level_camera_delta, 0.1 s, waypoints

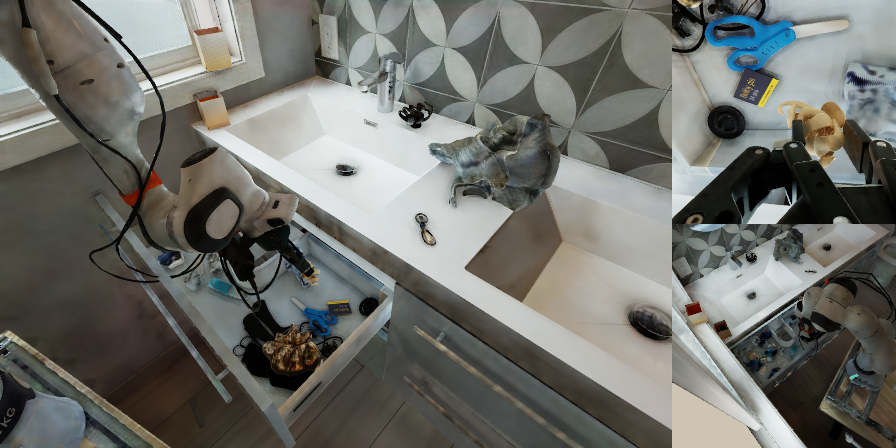R -100 594 485, 43 90 2, -53 23 82, 31. Camera 434, -3 69 73, 100 5 0

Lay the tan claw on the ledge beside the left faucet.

R485478490499499503469
